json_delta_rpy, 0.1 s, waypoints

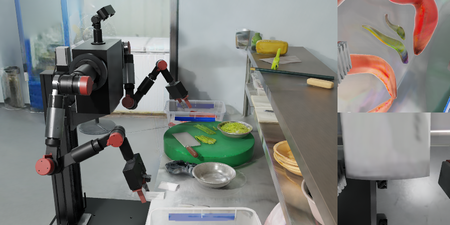R 278 -403 6, 33 0 -94, 0 -100 -1, 70. L 397 396 124, 53 0 -85, 50 -81 32, 70. Camera 527 -1774 875, -10 93 -34, 99 11 0

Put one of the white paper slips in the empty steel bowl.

{"right": {"position": {"x": 5.9, "y": 0.1, "z": -2.0}, "rotation": {"roll": 0.0, "pitch": -0.2, "yaw": 0.3}}, "left": {"position": {"x": -0.1, "y": 0.1, "z": 0.5}, "rotation": {"roll": 0.1, "pitch": -0.1, "yaw": -0.1}}}
